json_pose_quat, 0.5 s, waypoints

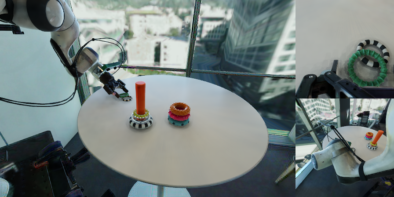R 595 272 13, 33 -78 -54, -88 -45 12, 88. Camera 212 -419 417, 55 68 -48, 78 -63 1
{"arm": {"position": [0.595, 0.272, 0.013], "rotation": [0.293, 0.763, -0.434, 0.380], "gripper": 0.088}}

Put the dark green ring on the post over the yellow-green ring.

{"arm": {"position": [0.594, 0.271, 0.017], "rotation": [0.293, 0.760, -0.434, 0.385]}}
